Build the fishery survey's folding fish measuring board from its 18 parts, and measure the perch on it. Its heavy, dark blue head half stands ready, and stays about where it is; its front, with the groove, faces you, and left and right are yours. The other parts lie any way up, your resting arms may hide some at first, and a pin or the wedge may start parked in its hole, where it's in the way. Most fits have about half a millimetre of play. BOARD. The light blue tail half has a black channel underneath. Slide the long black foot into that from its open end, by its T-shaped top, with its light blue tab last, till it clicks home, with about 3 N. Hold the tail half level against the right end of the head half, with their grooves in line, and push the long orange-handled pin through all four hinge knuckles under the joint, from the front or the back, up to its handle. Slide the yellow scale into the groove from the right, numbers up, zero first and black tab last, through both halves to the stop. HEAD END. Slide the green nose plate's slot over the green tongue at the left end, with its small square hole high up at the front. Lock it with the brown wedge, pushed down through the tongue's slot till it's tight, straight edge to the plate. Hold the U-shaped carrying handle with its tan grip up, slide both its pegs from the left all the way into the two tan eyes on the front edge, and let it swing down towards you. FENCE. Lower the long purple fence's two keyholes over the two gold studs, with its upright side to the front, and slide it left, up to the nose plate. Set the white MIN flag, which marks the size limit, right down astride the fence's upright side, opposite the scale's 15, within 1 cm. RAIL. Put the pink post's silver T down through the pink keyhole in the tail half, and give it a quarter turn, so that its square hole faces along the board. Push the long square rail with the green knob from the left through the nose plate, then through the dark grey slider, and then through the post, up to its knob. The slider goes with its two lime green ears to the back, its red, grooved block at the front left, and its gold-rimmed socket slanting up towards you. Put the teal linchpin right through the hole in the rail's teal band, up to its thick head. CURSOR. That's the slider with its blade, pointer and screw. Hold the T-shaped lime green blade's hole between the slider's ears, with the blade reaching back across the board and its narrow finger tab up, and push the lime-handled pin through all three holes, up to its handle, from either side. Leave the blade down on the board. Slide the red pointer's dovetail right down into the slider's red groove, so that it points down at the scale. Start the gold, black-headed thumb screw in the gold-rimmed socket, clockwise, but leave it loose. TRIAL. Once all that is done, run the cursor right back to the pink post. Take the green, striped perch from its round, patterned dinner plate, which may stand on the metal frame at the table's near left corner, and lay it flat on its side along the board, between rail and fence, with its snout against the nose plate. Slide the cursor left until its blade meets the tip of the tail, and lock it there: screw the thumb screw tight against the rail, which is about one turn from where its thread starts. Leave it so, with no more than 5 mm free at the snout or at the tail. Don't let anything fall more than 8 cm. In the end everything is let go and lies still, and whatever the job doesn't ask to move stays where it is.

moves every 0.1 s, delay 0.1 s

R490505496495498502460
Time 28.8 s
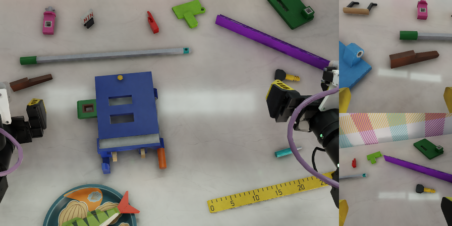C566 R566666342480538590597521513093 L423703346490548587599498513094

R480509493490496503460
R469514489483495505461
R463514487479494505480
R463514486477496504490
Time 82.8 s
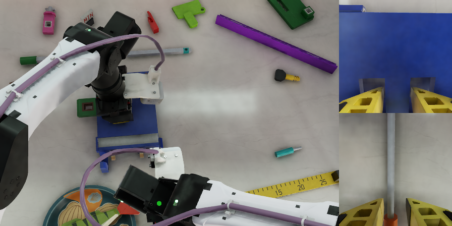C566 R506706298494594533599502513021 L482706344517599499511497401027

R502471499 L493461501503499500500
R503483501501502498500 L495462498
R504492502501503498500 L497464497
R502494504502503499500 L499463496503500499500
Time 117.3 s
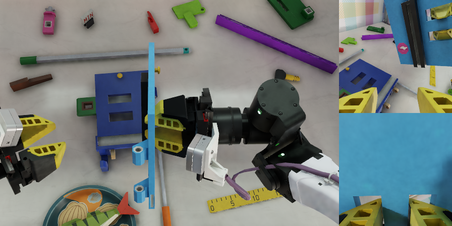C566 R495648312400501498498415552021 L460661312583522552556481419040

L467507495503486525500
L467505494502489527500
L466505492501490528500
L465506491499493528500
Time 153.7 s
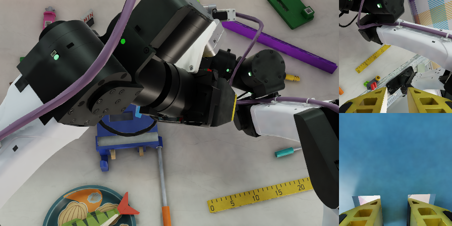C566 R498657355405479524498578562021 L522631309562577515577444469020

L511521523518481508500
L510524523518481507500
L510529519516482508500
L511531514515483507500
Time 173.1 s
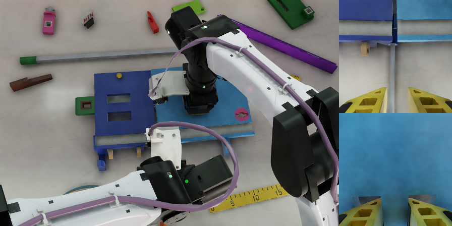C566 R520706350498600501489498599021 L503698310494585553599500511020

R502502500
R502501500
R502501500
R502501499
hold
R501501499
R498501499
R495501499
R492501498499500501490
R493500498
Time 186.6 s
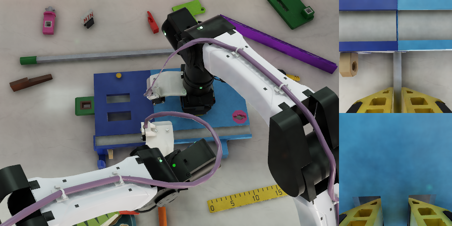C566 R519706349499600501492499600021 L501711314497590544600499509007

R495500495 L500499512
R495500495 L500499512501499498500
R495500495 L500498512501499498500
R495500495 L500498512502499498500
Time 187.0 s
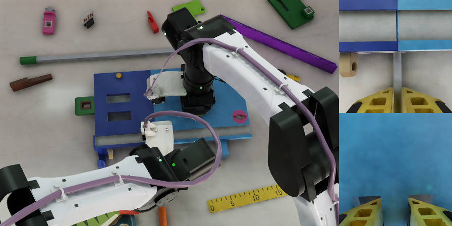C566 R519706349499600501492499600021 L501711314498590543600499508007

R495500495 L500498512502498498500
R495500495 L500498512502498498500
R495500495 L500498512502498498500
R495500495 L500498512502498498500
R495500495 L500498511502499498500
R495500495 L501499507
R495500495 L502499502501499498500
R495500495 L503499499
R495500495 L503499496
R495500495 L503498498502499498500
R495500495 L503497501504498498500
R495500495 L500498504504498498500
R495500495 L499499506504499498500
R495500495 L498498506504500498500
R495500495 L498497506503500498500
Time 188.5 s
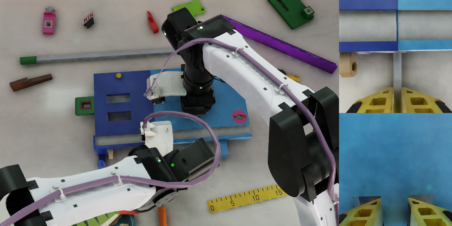C566 R519706349499600501492499600021 L501711314498590544600498508007

R495500495 L499496506501500499500
R495500495 L499495506
R495500495 L500496507500499499500
R495500495 L501496507499497499500
R495500495 L501497506500497499500
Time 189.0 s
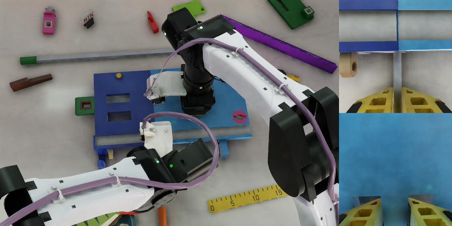C566 R519706349499600501492499600021 L501711315499590544600497508007

R495500495 L501497505501496499500
R495500495 L501497505502496499500
R495500496 L500496504503495499500
R495500495 L501495504504496500500
R495500495 L502495505505497500500
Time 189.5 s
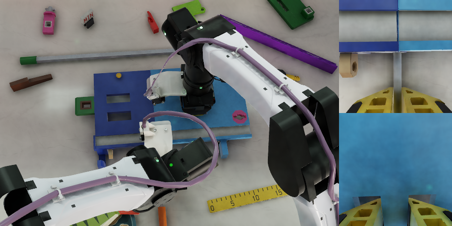C566 R519706349499600501492499600021 L501711315499590544600497509007

R495500495 L502496505505499500500
R495500496 L502497506505499500500
R495500496 L501498504503499500500
R495500496 L500499502501498500500
R495500496 L500499504
R495500496 L500499507502498500500
R495500495 L499499508503498500500
R495500495 L499499508503498500500
R495500496 L500499507503498500500
R495500496 L500499507503498500500
R495500496 L499499507503498500500
R495500496 L499499507503498500500
R495500496 L500499507502498500500
R495500495 L500499507502498500500
R495500496 L500499507502498500500
R495500496 L500499507502498500500
R495500496 L500499506
R495500496 L500499506
R495500496 L500499506
R495500496 L500499506
R495500496 L500499506
R495500496 L500499506
R495500496 L501499503
R495500496 L502499500
R495500496 L502499498502499500500
R495500496 L502499497
R497499497 L502499497
R500498498 L502499497
R500498498 L502499497
R499497498 L502499497
R499498498 L501499498
R499498498 L501499498
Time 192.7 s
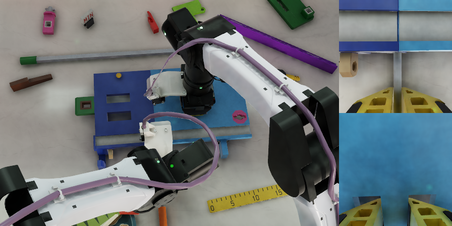C566 R519706349499600501492499600021 L501711315499590545600497509007

R499498498
R499498498
R499498498
R499498498
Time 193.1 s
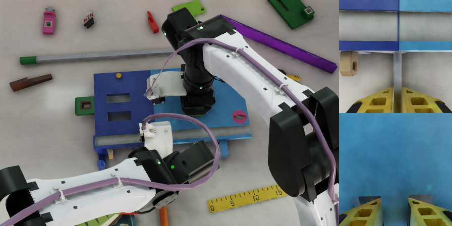C566 R519706349499600501492499600021 L501711315498589545599497511007

R499498498
R500498498
R500498498
R499498498
R499498498
R500498498
R499498498 L499499502
R499497498 L498498504501499500500
R500497498 L497498505
R500498498 L497497506502499500500
R500498498 L498497506
R500499498 L498497507
R500499498 L498497508
R500500498 L498497509
R499500497 L498497509
R498499497 L498497509
R498499497 L498497509
R498499497 L498497509
R498499497 L498497509
R498499497 L498497509
R498499497 L498497508
R498499497 L498497508
R498499497 L498497508
R498499497 L498497508
R498499497 L498497508
R498499497 L498497508
R498499497 L498497508
R498499497 L498497508
R498499497 L498497508
R498499497 L498497508
R498499497 L498497508
R498499497 L500498504502500500490
R498499497 L502499500
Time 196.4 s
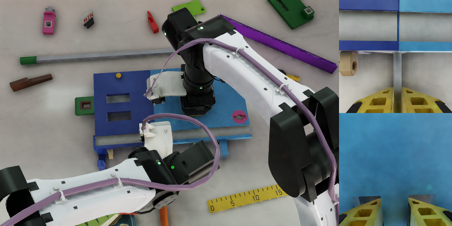C566 R519706349499600501492499600021 L501711315498589546599496511007

R498499497 L502499501502500499514
R498499497 L502499501502500499510
R498499497 L502499501502500499508
R498499497 L501502492
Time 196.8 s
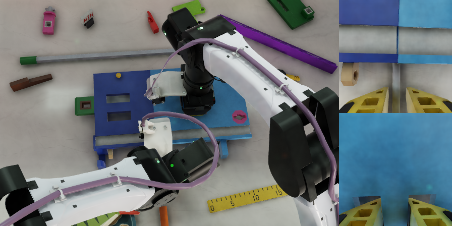C566 R519706349499600501492499600021 L501710318498587550599495512017

R498499497 L502504487496503501500
R499499497 L502504487496502501500
R498499497 L500503493495502501500
R499499497 L499503496494502502500
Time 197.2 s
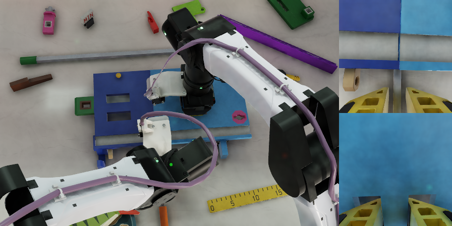C566 R519706349499600501492499600021 L501710318498586551599495513017

R499499498 L499503499493502502500
R499499497 L499503500493502502500
R499499497 L500502503493502503500
R499499497 L500503505492503503500
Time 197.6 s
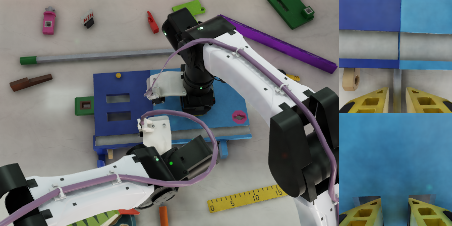C566 R519706349499600501492499600021 L501710318498587549599495513017

R499499497 L500503504492503503500
R499499497 L500503500493503503500
R499499497 L500503497494503503500
R498499497 L501503496495503502500
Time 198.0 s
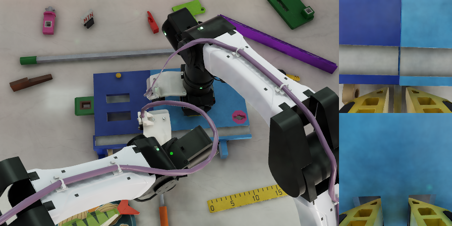C566 R519706349499600501492499600021 L500710321497588547599497513017

R499499497 L501503496495503502500
R499499497 L502502497495502501500
R499499497 L501502498496502501500
R499499498 L500501498497501501500
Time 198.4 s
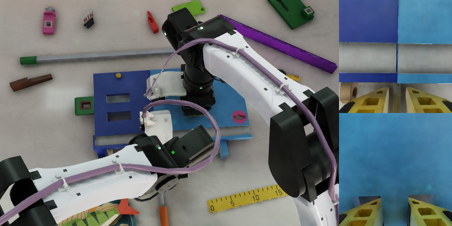C566 R519706349499600501492499600021 L501711320497590544599498511017

R498499497
R499499497
R499499498
R499499498
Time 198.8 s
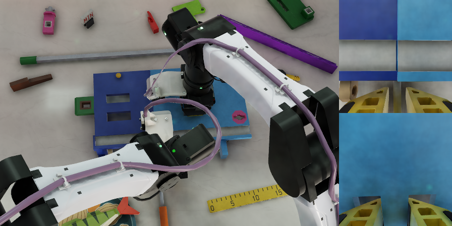C566 R519706349499600501492499600021 L501711319496591542599500510017

R498499497
R499499497
R499499498 L501500501501500499495
R498499498 L500500501501500499495
R499499497 L500500501501500499495
R499499498 L500500501501500500495
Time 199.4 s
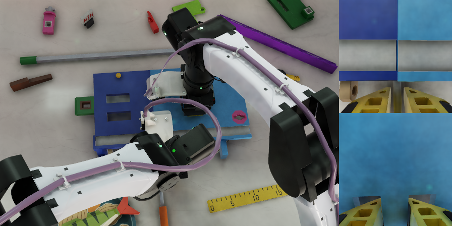C566 R519706349499600501492499600021 L500711319496591542599500510012

R499499498 L500500501500500500495
R499499498 L500500500500500500495
R499499497 L500500500500500500495
R499499497 L500500500500500500495
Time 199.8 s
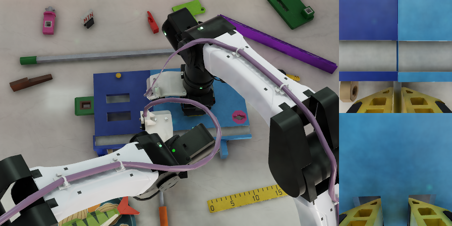C566 R519706349499600501492499600021 L500711319496591542599500510007

R498499498 L500500500500500500495
R499499498 L500500500500500500509
R499499498
R499499498
R499499497
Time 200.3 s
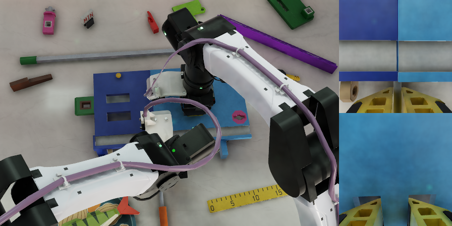C566 R519706349499600501492499600021 L500711319496591542599500510007

R499499497
R499499498
R499499498
R498499497
R499499497
R498499498
R499499498
R499499498
R499499497
R499499498 L500500501499500500500
R499499497 L499500501497500500500
R498499497 L500499503
R499499498 L500499506
R499499498 L500499507
R499499498 L500499507
R499499498 L500499505
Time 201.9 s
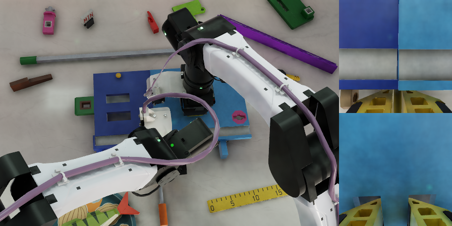C566 R519706349498600501492499600021 L500711321497591540599499510007

R499499498 L500499505
R499499498 L500500505
R499499498 L501500505
R499499498 L501500505
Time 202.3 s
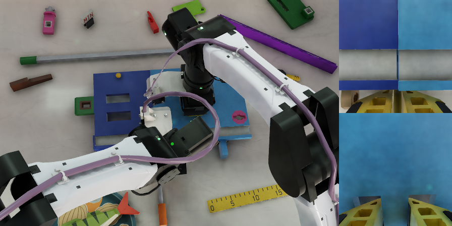C566 R519706349498600501492499600021 L500711321496592539600500510007

R499499498 L500500505
R499499498 L500500504
R499499498 L500500504
R499499498 L500500504
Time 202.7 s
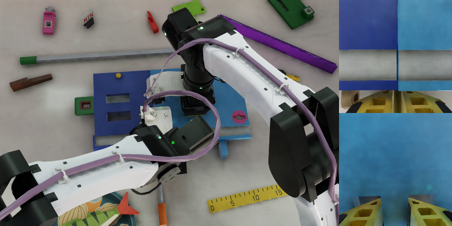C566 R519706349498600501493499600021 L500711321496592539600500510007

R499499498 L500500504
R499499498 L500500504
R499499498 L500500504
R499499498 L500500504
R499499498 L500500504
R499499498 L500500503
R499499498 L500500503
R499499498 L500499503
R499500497 L500499505
R498500497 L500499506
R498500497 L500499506
R498500497 L500499506
R498500497 L500499505
R498500497 L500499505
R498500497 L500499505
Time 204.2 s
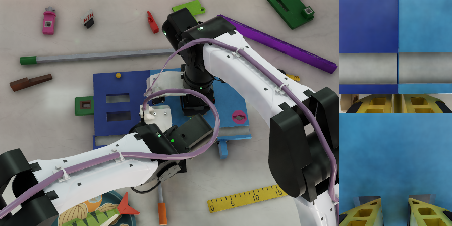C566 R519706349498600501493499600021 L500711321496592538600500510007

R498500497 L500499505
R498500497 L500499505
R498500497 L500499505
R498500497 L500499505
R498500497 L500499505
R498500497 L500499505
R498500497 L500499505
R499500497 L500499505
R498500497 L501499502502500500490
R498500497 L502500499
R498500497 L502500499502500500514
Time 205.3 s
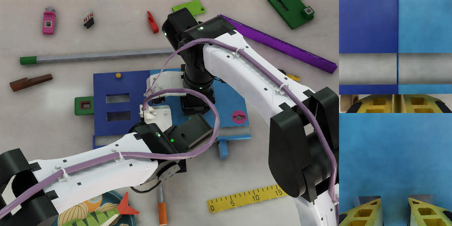C566 R519706349498600501493499600021 L500711321496593538600500510007

R498500497 L502500500502500500511
R498500497 L502499499502500500509
R499500497 L502498495
R499500497 L502497495
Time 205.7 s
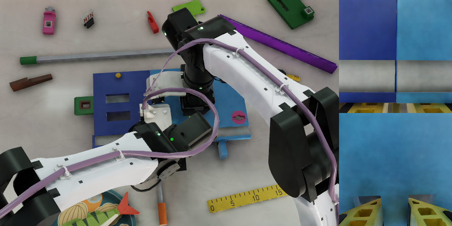C566 R519706349498600501493499600021 L500712322496592539599499510017

R500500498 L502497495
R499500498 L502497491
R499500498 L502498488
R499500498 L501498486
R499500498 L500498486
R499500498 L501498484
L501498481
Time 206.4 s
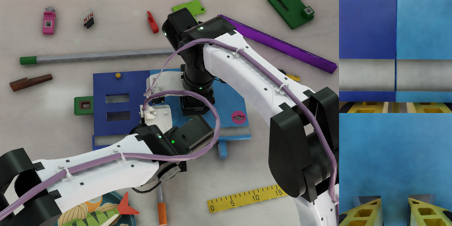C566 R519706349498600501493499600021 L500712322495591541599500511017

L501498478
L501498478
L501497480
L501495483
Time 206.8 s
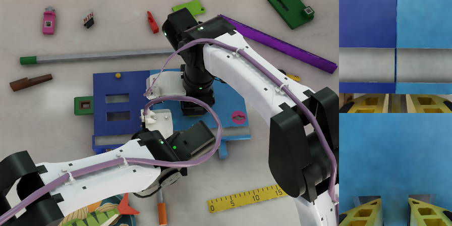C566 R519706349498600501493499600021 L500713321494591541599501511017

L500495485
L501494485
L501494485
L501494487
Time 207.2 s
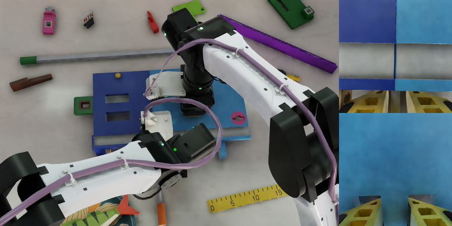C566 R519706349498600500493499600021 L500713319494591541599501511017

L500493491
L500494494
L499498496
L498502495
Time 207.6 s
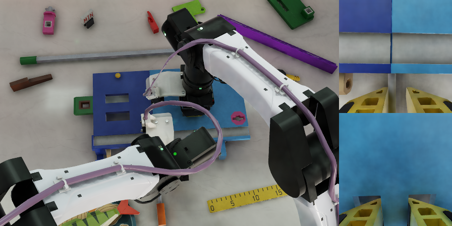C566 R519706349498600500493499600021 L501711318496591542599499511017

L498503496
L499503496
L499502498
hold
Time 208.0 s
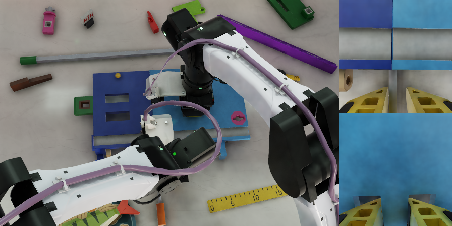C566 R519706349498600500493499600021 L501711317497591540599499511017

hold
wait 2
L498500501
L495499502
L495499502
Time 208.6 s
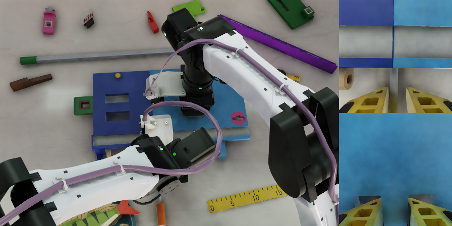C566 R519706349498600500494499600021 L501711317496592540599499511017

L497499503
L499497504
L499497504
L499497504
L499497504
L499497503
L500498502
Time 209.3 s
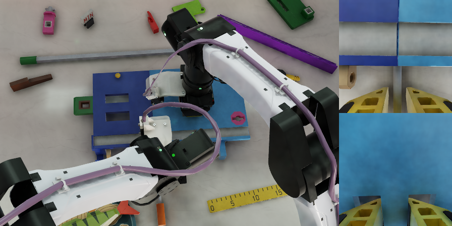C566 R519706349498600500494499600021 L500712316496592540599500511017

L500499502
L500500502
hold
hold
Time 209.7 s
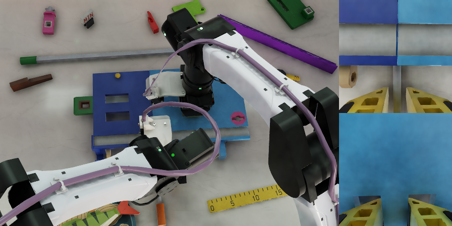C566 R519706349498600500494499600021 L500711316496592540600500510017

hold
L500500502501500500495
L500500501501500500495
L500500501501500500495
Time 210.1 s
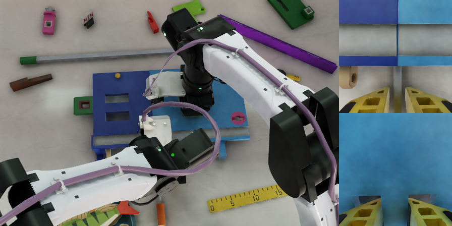C566 R519706349498600500494499600021 L500711316496592540600500510014

L501499501501500500495
L501499501501500499495
L501499502501500499495
L501499501501499500495
